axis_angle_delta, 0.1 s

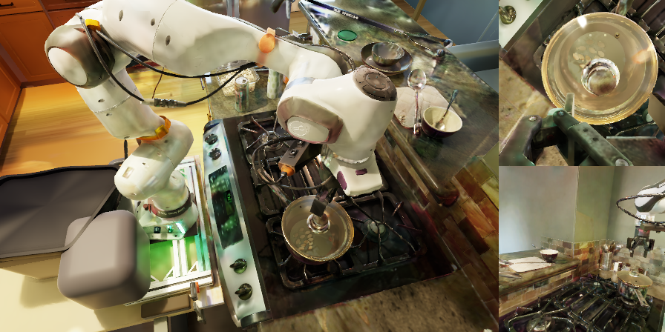R 388 -221 489, -1 0 -100, 69 72 -1, 75. Camera 144 -530 1105, 12 58 -80, 98 -20 0

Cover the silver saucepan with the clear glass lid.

position: 0.2 -0.1 0.1; rotation: 0.29 0.06 0.95 0.4; gripper: 7.4
